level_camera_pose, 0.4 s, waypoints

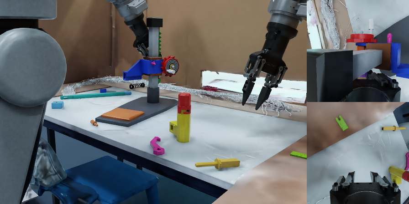R 235 183 735, -33 94 -7, -90 -34 -28, 40. L 19 139 1124, 45 86 26, -74 52 -44, 20. Camera 272, 0 24 97, 100 -1 0
R559546434467594493410466472040 L505535531545586526426552456020

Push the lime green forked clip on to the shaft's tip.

R570550413512598483429496429040 L505535531545586526426552456000
